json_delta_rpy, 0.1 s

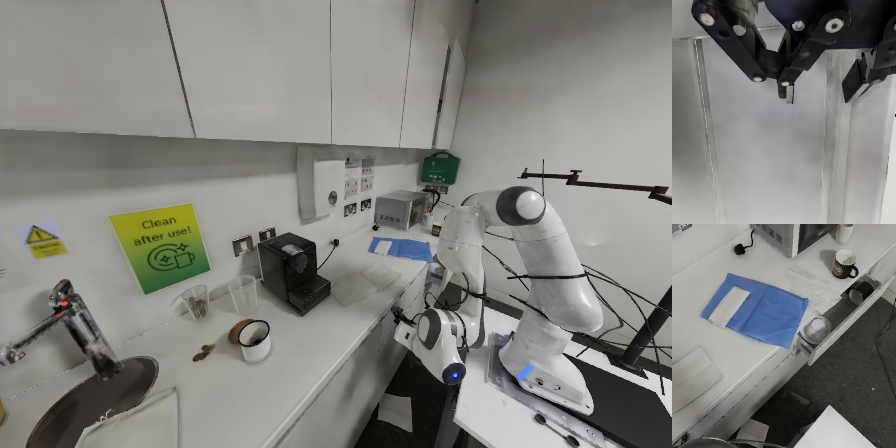R 437 135 -63, 71 -60 -37, 45 -1 89, 50. Camera 220 784 605, 61 -71 -35, -76 -65 0

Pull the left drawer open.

{"arm": {"position": {"x": 4.3, "y": 0.0, "z": -3.2}}}
